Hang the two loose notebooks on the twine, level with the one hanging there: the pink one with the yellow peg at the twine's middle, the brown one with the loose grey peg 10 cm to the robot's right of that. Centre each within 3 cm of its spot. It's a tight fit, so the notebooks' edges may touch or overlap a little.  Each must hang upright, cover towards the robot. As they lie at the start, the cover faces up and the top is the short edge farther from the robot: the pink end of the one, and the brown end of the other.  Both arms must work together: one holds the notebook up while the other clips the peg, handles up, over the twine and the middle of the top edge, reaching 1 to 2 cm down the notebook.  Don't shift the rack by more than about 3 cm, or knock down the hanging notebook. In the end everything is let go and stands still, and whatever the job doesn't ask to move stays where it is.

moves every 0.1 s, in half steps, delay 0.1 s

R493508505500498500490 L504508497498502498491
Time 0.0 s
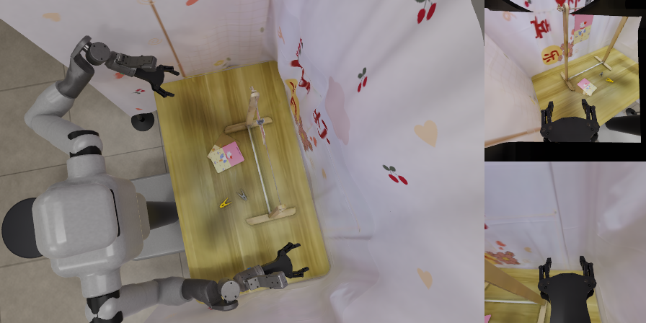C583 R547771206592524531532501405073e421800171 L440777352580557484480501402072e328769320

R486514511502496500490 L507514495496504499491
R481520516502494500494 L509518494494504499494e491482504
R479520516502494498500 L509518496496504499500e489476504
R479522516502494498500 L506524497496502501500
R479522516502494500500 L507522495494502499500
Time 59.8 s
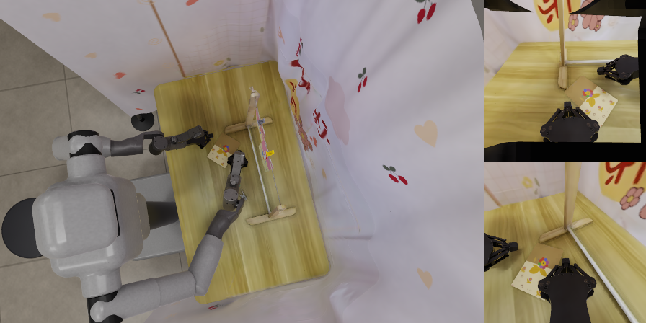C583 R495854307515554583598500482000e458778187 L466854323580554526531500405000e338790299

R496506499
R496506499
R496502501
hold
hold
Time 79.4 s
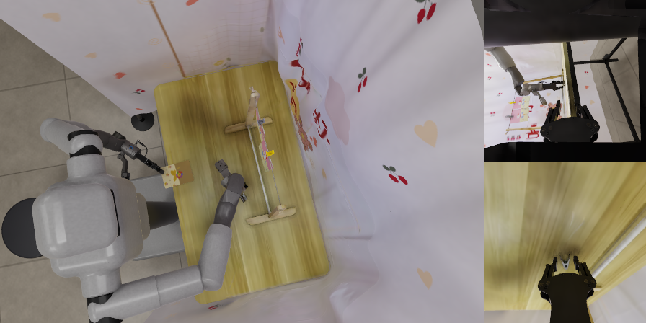C583 R495860261510599496580495560042e470754197 L411862281583503444498600501035e335783312

R496512501502500502492 L504502497497500496487e514508511
R500508498500500500460 L501502496500502498470
R500504500500500500465 L502502498500500500477
R500502500500500500478 L500500500500500500489
R500500500500500500490
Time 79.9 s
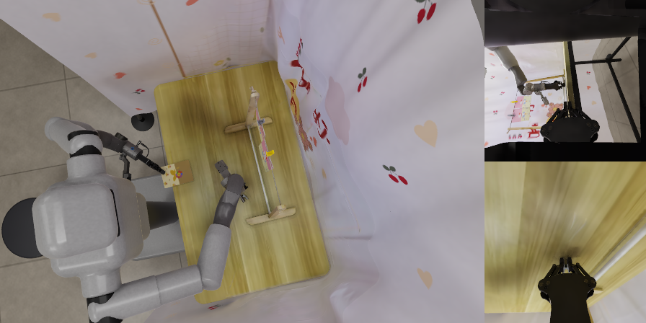C583 R494862261509599496580495559011e469757196 L412862281583500444500600500001e337785314

R500488500500500500490 L500484498
R500476500500500500490 L500470498
R502436502 L498450500501500496499
R502402502 L496438501504500489499
R507428505e514468479 L496460501502500491499
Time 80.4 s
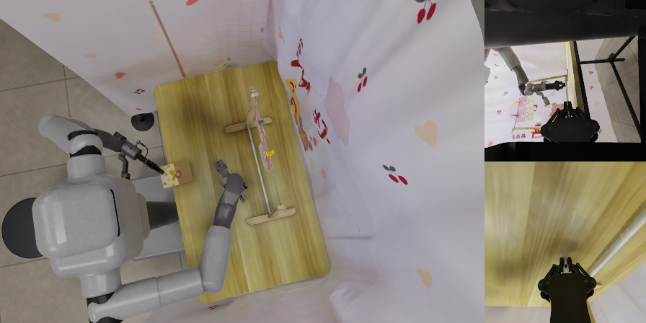C583 R494854260509600495580496559011e470753195 L412855280583498444503600501002e334781315

R505474503e504494489 L498486500e499490515
R496502499 Le503496514
R496502499
hold
hold
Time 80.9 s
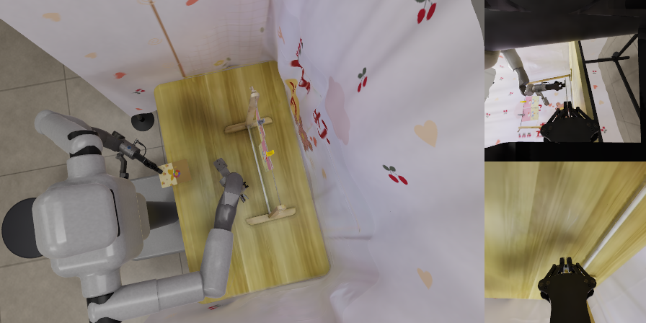C583 R494848261509599496580495560011e472749191 L412851280583497444505600501002e332778318

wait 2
R507464497513508502490 L523480493506500497499
R513428493527516501490 L544462487509500494499
R520406490531522502490 L552448484511502492499
R511406492529522505490 L552448484511502492499
R508408490528524507490 L554448484508502490499
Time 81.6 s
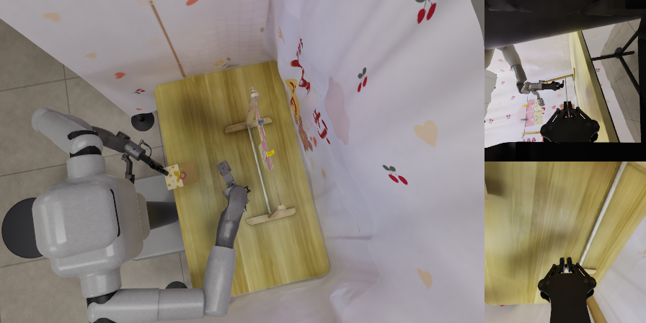C583 R496837259508599509586489550011e474747179 L420846278582497444508599507002e331775319

R504408489526526509490 L554448484508502488499
R504410489524526510490 L554450484510502486499e509498517
R500412490525526512490 L556450485510502486499e514502518
R500414488523526512490 L558450483507504484499
R500414488523526512490 L558450483507504482499
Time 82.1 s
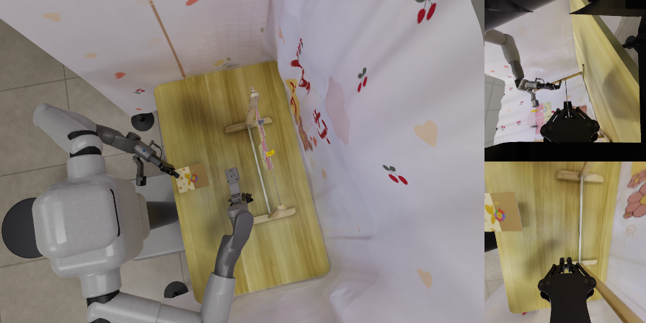C583 R496813256503595531597489523011e471745160 L435832274581493442519597516002e332775322

R500412490523526512490 L561452486507502482499
R502414487523528512490 L562450486506502480499
R504414487525526512490 L564450486506502478499
R504414489525526512490 L564450486506502478499
R510412490525526512490 L566450485506502477499
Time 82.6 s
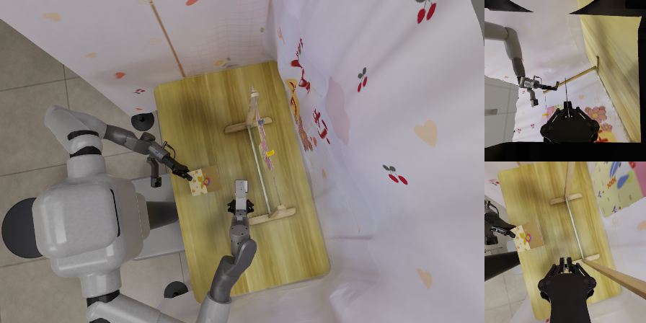C583 R496791253502587549600499498011e466747148 L450821270578484439535591521002e338781322

R514408489525524512490 L568448485504502477499
R526404487526524507490 L571446486503502475499
R529402490528522507490 L573448486505502473499
R536400495530518506490 L577444487505504471499
R542402496532516506490e488484478 L579440487502504469499
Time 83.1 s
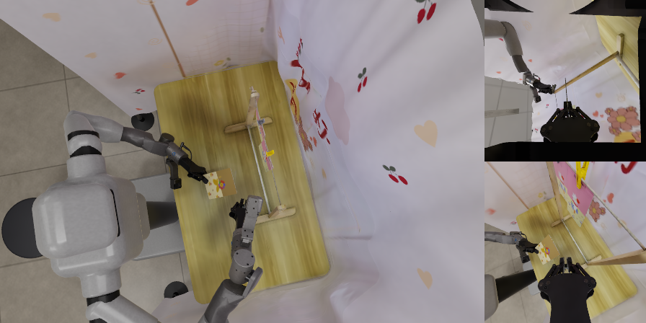C583 R500768251505573568597512479011e462743139 L468807267572470437555580524002e351790320

R553402502536512505490e490476480 L579440489502504469499
R565406502535508501490 L581440486502504469499e597534496
R570414505537500501490 L579440489500504469499
R573418508537496501490 L577440487500506469499
R576428514535492501490 L573444490501506471499
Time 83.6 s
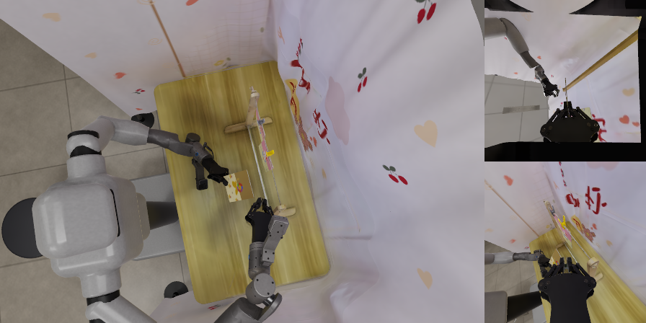C583 R512747252507551586595523479011e461740137 L486794264560455434573564523002e370799319

R576434516535490499490 L569446491499504474499
R579444517533488500490 L566448491499504476499
R577448518533484500490 L563450490500506478499
R547470511518490501490 L540470494499504486499
R521492504 L514490497e523492506
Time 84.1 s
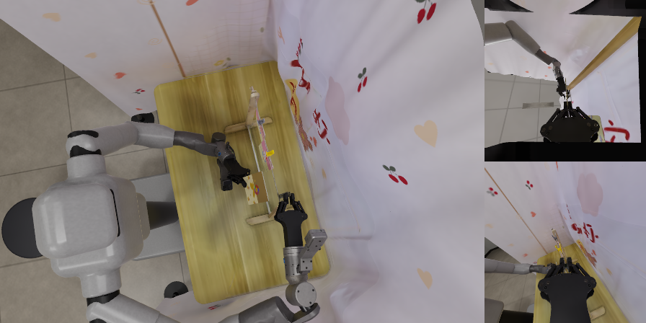C583 R529730256495522597596527499011e469738150 L502780262545443432587546519002e395801314

R502498502 L500506498e502496510
L500506498
hold
hold
hold
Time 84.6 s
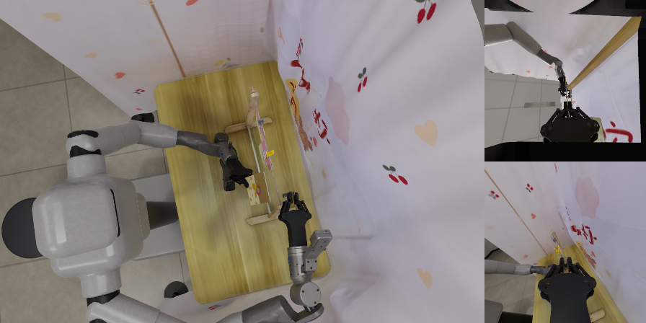C583 R532729257495520598596527500011e470738152 L504779261543441432588544518002e399800314

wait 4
R495508505 L509506502
R490518510 L517510503
R484524513 L521512504
R486520511 L519510502
R486520511 L513506502
R488520511 L508502500
